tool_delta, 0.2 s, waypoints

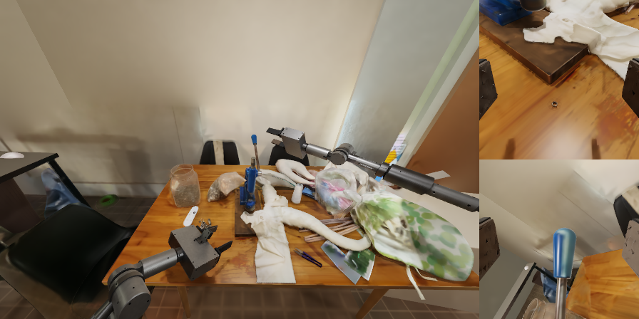R 162 273 708, -69 -1 73, 43 80 41, 78. L -66 528 348, 64 45 63, 70 0 -72, 78. Base. Camera 632, 0 50 87, 100 -1 0

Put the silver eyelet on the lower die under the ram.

R500500500500500501500 L489505524499508500499 B500500500
